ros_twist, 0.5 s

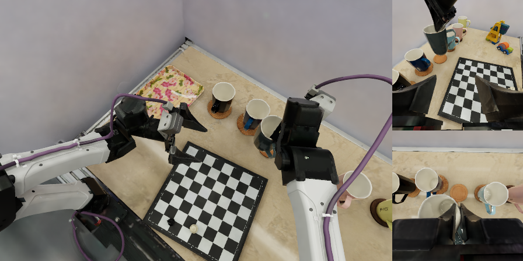R 493 -46 210, 76 5 -65, 6 -100 -2, 11. L 314 127 209, 46 -88 -10, -89 -46 0, 88. Camera 142 -1 762, 32 27 -91, 62 -78 -1

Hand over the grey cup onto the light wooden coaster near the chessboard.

right_twist: {linear: {x: 0.026, y: -0.022, z: -0.088}, angular: {x: -0.03, y: 0.03, z: -0.48}}
right_gripper: {position: 0.000}
left_twist: {linear: {x: 0.000, y: 0.000, z: 0.000}, angular: {x: 0.00, y: 0.00, z: 0.00}}
left_gripper: {position: 0.089}
